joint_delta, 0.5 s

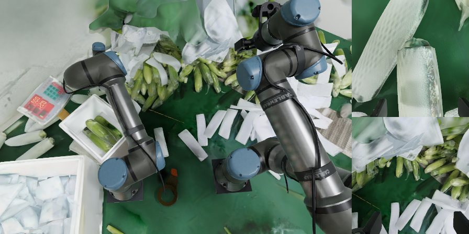R joints -73 -54 -111 -78 83 15, 376 -304 680, 49 1 -87, 2 -100 0, 88. L joints -68 -156 -64 -56 110 -84, 717 497 76, -22 29 -93, 95 28 -14, 87. Camera -195 13 1270, 46 -2 -89, -7 -100 -1

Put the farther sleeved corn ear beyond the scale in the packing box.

R500500500500500500501 L511476503518494490501
